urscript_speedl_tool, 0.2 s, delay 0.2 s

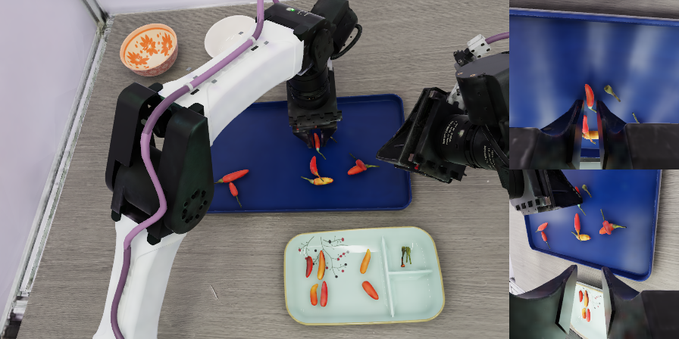R 76 595 319, -49 65 58, 76 65 -9, 27. L -34 681 413, -1 99 16, 100 1 0, 15. Camera 704, -18 87 46, 98 20 0

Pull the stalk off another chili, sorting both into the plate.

speedl(in_tool([0.000, 0.000, 0.000, 0.00, 0.00, 0.00]), a=5) # right
rq_move(174) # right
speedl(in_tool([-0.003, -0.001, 0.001, -0.01, 0.01, 0.00]), a=5) # left
rq_move(210) # left
